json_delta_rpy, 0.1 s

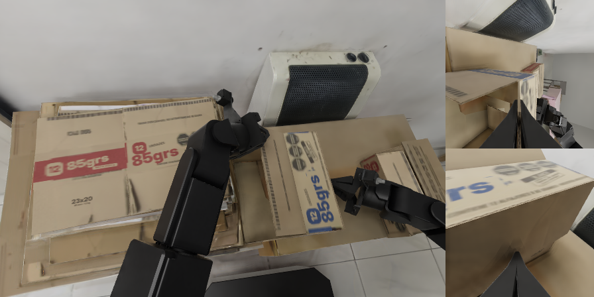R 448 -24 140, 49 77 -40, 85 -53 3, 0. L 550 142 234, 29 -80 -52, 1 -54 84, 2. Camera 315 322 733, 38 -15 -92, -12 -99 11

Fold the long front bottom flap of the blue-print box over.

{"right": {"position": {"x": -0.2, "y": 0.5, "z": -0.6}, "rotation": {"roll": 0.1, "pitch": -0.1, "yaw": -0.2}}, "left": {"grip": 0.00}}
